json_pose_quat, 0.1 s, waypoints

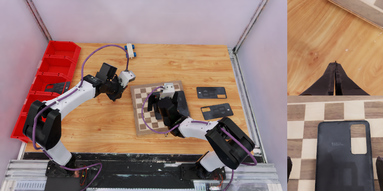R 331 -107 85, 91 18 -37, 16 -98 -8, 92. L 336 90 105, 34 -47 -81, -80 -60 1, 1. Camera -157 -26 992, 49 0 -87, 2 -100 1
{"right": {"position": [0.331, -0.107, 0.085], "rotation": [0.078, -0.827, -0.046, -0.555], "gripper": 0.092}, "left": {"position": [0.336, 0.090, 0.105], "rotation": [0.138, 0.852, -0.426, 0.271], "gripper": 0.001}}

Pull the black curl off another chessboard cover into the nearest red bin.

{"right": {"position": [0.341, -0.121, 0.095], "rotation": [0.075, -0.818, 0.029, -0.569]}, "left": {"position": [0.325, 0.140, 0.115], "rotation": [0.114, 0.885, -0.355, 0.280], "gripper": 0.000}}
